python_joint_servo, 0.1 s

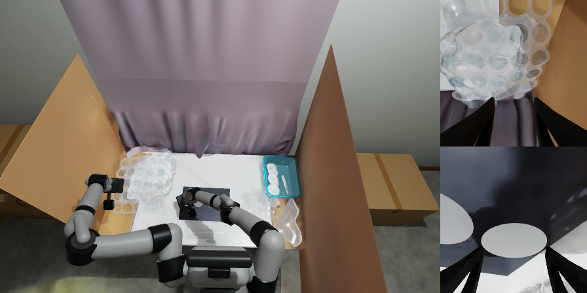R joints -40 -29 -88 -25 -87 -28 -31, 429 192 14, 31 15 -94, -41 91 1, 65. L joints -16 116 -17 -111 -83 -46 6, 376 497 308, 34 8 -94, -2 100 8, 40. Camera -103 13 1387, 56 -2 -83, 0 -100 2
right.servo_j([-0.707, -0.512, -1.536, -0.436, -1.512, -0.495, -0.534])
right.gripper.move(0.065)
left.servo_j([-0.284, 2.017, -0.301, -1.945, -1.442, -0.800, 0.107])
left.gripper.move(0.040)

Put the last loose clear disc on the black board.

right.servo_j([-0.723, -0.497, -1.539, -0.464, -1.491, -0.488, -0.550])
right.gripper.move(0.066)
